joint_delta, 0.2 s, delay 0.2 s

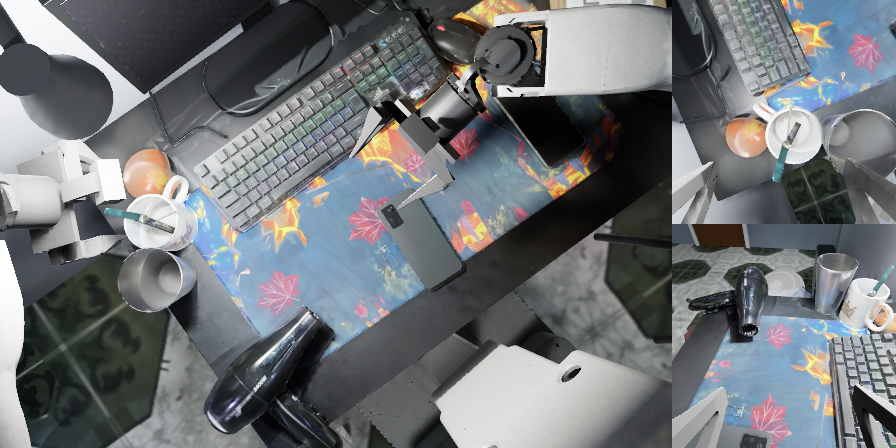R joints -28 -61 59 109 -38 -3 43, 431 -76 193, -1 91 -42, 100 1 0, 89. L joints 63 45 -71 -78 5 -2 85, 633 203 231, -19 -35 -92, -87 49 -1, 88. Camera 387 44 904, 5 -5 -100, -67 -74 0

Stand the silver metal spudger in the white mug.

R500500500500500500500501 L499499497502503501501502
